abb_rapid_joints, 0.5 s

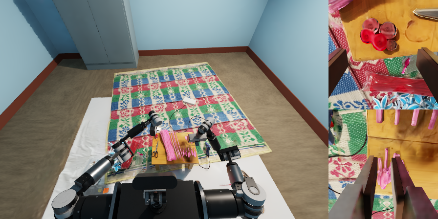R joints 155 -78 -116 -98 44 138 -140, 465 -287 357, 21 1 -98, -6 100 0, 11. L joints -151 -114 145 -52 -38 104 39, 580 52 325, 0 0 -100, -99 15 0, 56. Camera -81 -42 1432, 65 0 -76, -3 -100 -3
T_ROB_R: MoveAbsJ [155.1,-78.4,-116.2,-98.5,44.2,137.6,-139.5], vmax, fine, tool0;
T_ROB_R: g_MoveTo 11.2;
T_ROB_L: MoveAbsJ [-151.1,-113.7,144.7,-51.9,-38.4,104.5,38.7], vmax, fine, tool0;
T_ROB_L: g_MoveTo 55.7;

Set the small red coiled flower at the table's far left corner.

T_ROB_R: g_MoveTo 10.9;
T_ROB_L: MoveAbsJ [-151.3,-107.1,144.2,-66.5,-43.2,112.9,34.1], vmax, fine, tool0;
T_ROB_L: g_MoveTo 56.1;
